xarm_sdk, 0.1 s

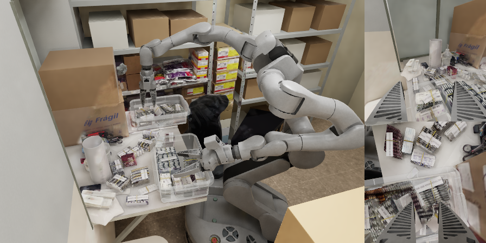R 612 -271 152, 2 4 -100, 98 21 3, 59. L 342 270 198, 93 3 -36, 3 -100 0, 119. Camera 219 1010 932, 11 -82 -56, -99 -14 0
right.set_servo_cartesian([611.6, -271.5, 152.2, 178.2, -2.0, 102.4])
right.set_gripper_position(419)
left.set_servo_cartesian([341.6, 270.2, 198.5, -179.4, -68.7, 0.9])
left.set_gripper_position(842)

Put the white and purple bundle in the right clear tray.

right.set_servo_cartesian([602.6, -241.3, 159.8, 178.1, 1.2, 112.5])
right.set_gripper_position(424)
